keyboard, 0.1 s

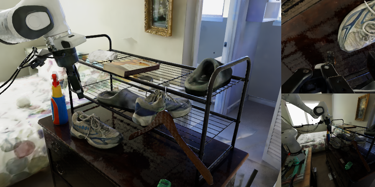R -216 302 739, 23 97 6, -28 1 96, 45. Camera 576, 0 38 92, 100 0 0

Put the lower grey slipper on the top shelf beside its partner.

> a6 r1 w19 i1 e2 l3 z8
